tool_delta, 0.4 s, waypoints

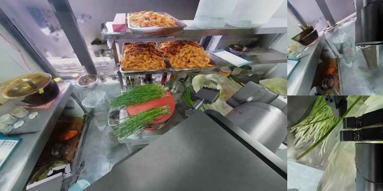R 502 662 528, 26 96 -6, -97 26 0, 14, tips -110 -57 138, -103 -72 135, -79 -87 134, -52 -80 41, -35 -101 41. L -520 716 39, -68 36 64, 69 3 72, 168, tips -105 4 160, -204 186 113, -181 211 113, -46 83 41, -28 103 40. Base. Head -32 48. Camera 776, 0 74 67, 100 0 0

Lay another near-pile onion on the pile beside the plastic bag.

R497504530500500501497t501501501i500500500m500500500r500500500l500500499 L500500500500500500500t500500500i500500500m500500500r500500500l500500500 B500500500 E500500
